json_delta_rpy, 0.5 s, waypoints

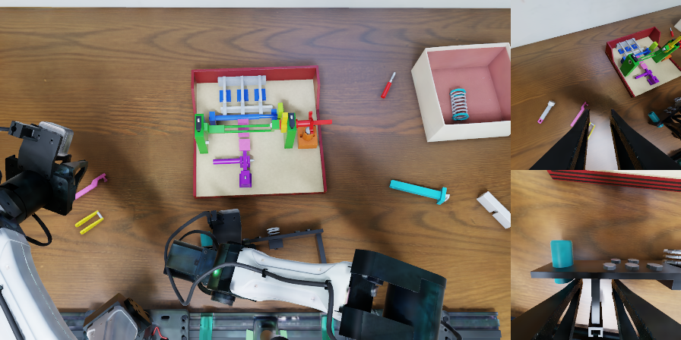R 137 74 31, 29 4 -96, 14 -99 0, 40. L 261 323 235, 67 -24 -70, -34 -94 1, 28. Camera 24 27 900, 32 0 -95, 0 -100 0

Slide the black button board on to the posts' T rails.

{"right": {"position": {"x": -0.6, "y": 0.2, "z": -0.2}, "rotation": {"roll": -0.6, "pitch": 0.3, "yaw": 0.7}, "grip": 0.00}, "left": {"rotation": {"roll": -0.1, "pitch": 0.1, "yaw": 0.1}, "grip": 0.31}}
